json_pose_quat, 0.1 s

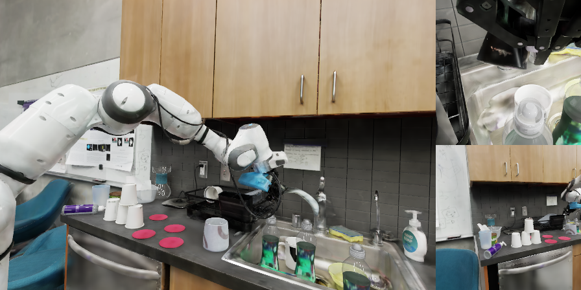R 719 -439 285, 47 -25 -84, -51 -86 -3, 0. Camera -163 -563 499, 91 41 0, 41 -91 4
{"arm": {"position": [0.719, -0.439, 0.285], "rotation": [0.061, 0.925, -0.259, 0.273], "gripper": 0.000}}

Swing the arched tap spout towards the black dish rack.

{"arm": {"position": [0.726, -0.433, 0.285], "rotation": [0.060, 0.927, -0.261, 0.264]}}
